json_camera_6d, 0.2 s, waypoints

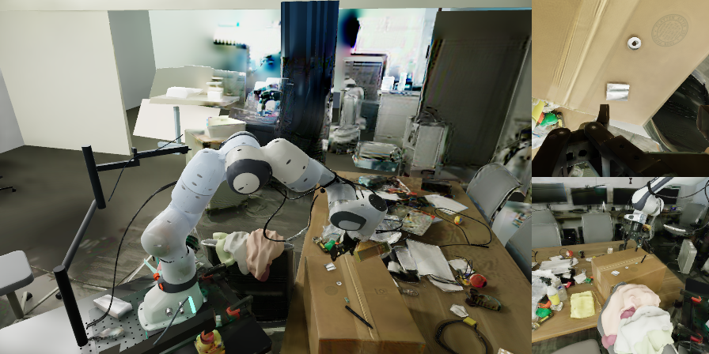R 301 314 1274, -17 69 70, -91 17 -39, 80. Camera 1215, 0 -91 -41
{"arm": {"position": [0.301, 0.314, 1.274], "rotation": [0.386, 0.700, -0.601, -0.906, 0.166, -0.389], "gripper": 0.080}}

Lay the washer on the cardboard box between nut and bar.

{"arm": {"position": [0.303, 0.315, 1.277], "rotation": [0.387, 0.703, -0.597, -0.906, 0.168, -0.389], "gripper": 0.080}}
